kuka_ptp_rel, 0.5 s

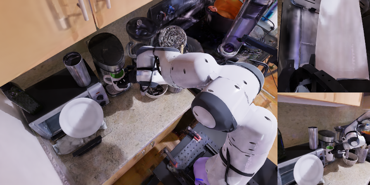R joints -6 21 3 -120 124 151 -144, 691 6 129, 78 35 -51, -40 92 2, 83. Camera 202 303 1006, 33 -32 -89, -70 -72 0

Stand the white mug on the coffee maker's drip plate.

PTP_REL {A1 0.08, A2 -0.06, A3 -0.12, A4 -0.05, A5 -0.02, A6 -0.06, A7 0.00}
GRIP(42.4)
